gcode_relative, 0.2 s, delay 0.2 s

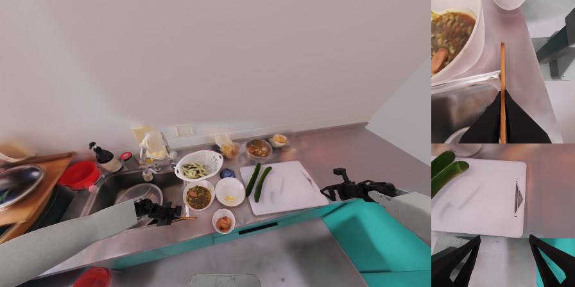R 484 -529 351, 49 12 -86, 23 -97 0, 89. L 380 266 238, 7 -53 -85, -100 -1 -8, 6. Base. Camera 153 61 998, 72 1 -69, 1 -100 0

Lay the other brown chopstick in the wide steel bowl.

T2 G91 G1 X0.5 Y-2.3 Z1.4 A-0.8 B0.1 C0.4 S0.0
